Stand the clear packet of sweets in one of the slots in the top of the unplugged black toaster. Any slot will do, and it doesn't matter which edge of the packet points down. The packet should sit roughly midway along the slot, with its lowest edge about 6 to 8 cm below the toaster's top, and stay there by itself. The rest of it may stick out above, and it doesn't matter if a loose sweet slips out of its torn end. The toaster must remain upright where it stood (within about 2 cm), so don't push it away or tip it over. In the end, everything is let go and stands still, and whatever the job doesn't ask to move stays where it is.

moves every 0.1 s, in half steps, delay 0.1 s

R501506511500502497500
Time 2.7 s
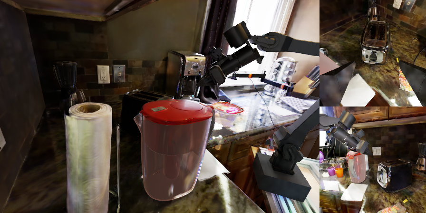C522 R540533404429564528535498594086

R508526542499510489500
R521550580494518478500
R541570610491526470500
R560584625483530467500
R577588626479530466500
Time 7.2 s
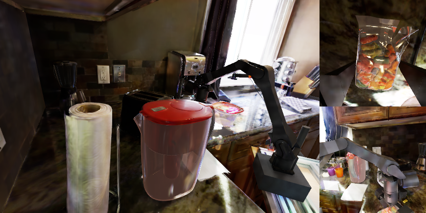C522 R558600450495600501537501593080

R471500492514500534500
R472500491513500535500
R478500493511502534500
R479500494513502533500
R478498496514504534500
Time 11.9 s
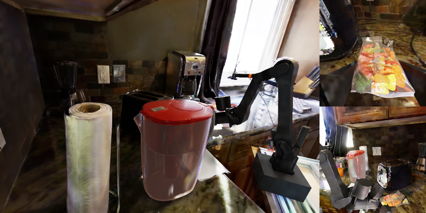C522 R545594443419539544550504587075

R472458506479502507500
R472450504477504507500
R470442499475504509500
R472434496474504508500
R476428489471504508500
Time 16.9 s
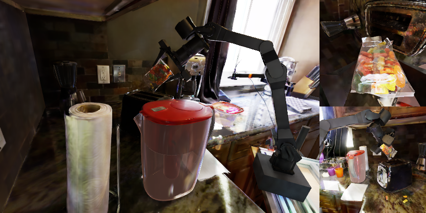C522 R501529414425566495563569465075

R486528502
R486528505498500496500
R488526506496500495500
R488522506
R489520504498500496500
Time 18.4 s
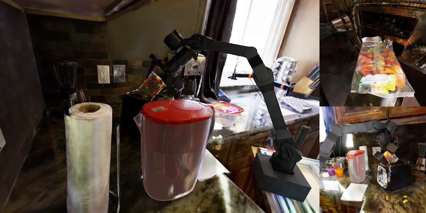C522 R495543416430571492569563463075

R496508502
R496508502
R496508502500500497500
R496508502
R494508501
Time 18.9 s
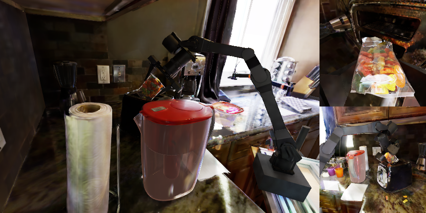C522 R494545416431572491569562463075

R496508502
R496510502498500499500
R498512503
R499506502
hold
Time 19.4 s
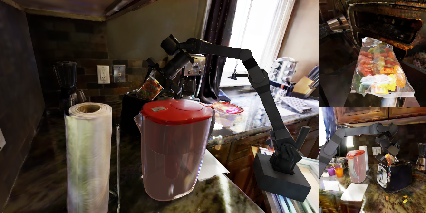C522 R493547416432573490570561462075

hold
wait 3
R498498499500500500514
R500500500501500498511
R500498500500500500508
hold
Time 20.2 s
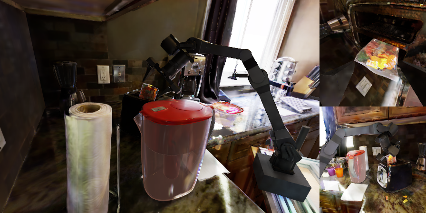C522 R493546417432573490570561462087

hold
hold
hold
hold
hold
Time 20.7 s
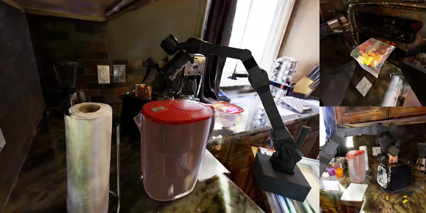C522 R493547417432573490570561462085

hold
hold
hold
hold
R507488498502500501500
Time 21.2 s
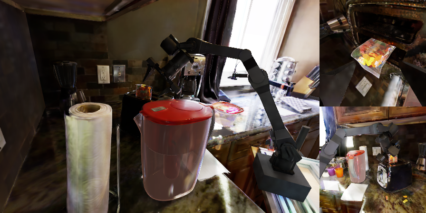C522 R493547417432573490570561462085

R523464487504500508500
R544434476508500516500
R557424469511500521500
R557432469510500520500
R540460478507500513500
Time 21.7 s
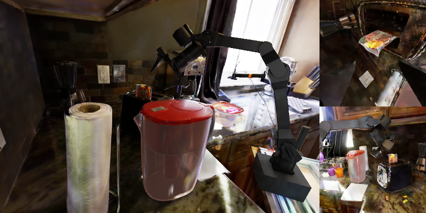C522 R501534412424565494563570466085

R517484491504500505500
R502498497
hold
hold
hold
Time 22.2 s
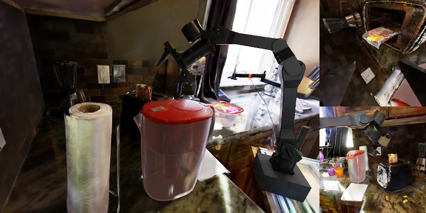C522 R505530410422562496560573468085

hold
hold
hold
hold
hold
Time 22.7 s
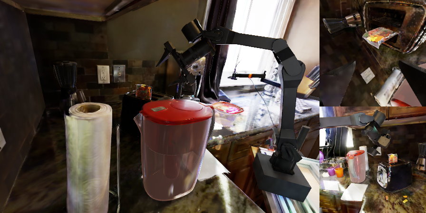C522 R505530410422562496560573468085

hold
hold
hold
hold
hold
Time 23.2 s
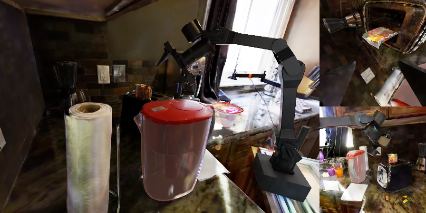C522 R505530410422562496560573468085

done
